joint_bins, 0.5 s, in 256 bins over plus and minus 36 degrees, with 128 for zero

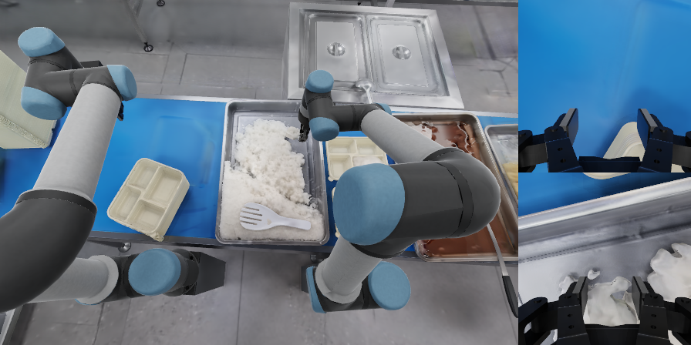R joints -173 -71 109 -128 -90 106, 526 -112 83, 0 0 -100, -99 16 0, 39. L joints -168 -88 104 -106 -90 1, 453 540 242, 0 0 -100, 18 -98 0, 53. Camera 6 37 944, 37 1 -93, 6 -100 1

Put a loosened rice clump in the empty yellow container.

128 128 128 128 128 128 0 128 128 128 128 128 128 158
